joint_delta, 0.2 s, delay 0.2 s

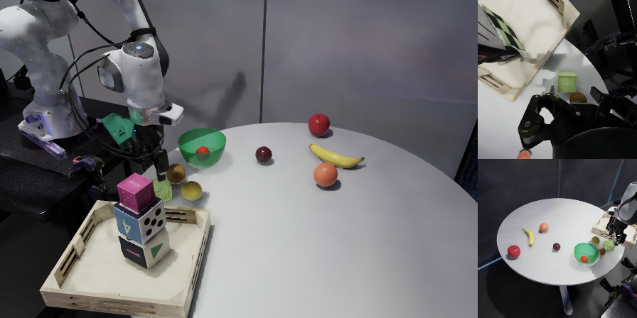R joints -4 13 -8 -150 7 162 -74, 409 -102 89, -3 -1 -100, -83 56 2, 88. Camera 954 -795 721, -32 76 -57, 92 39 0

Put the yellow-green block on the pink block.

R481506518503528516465500
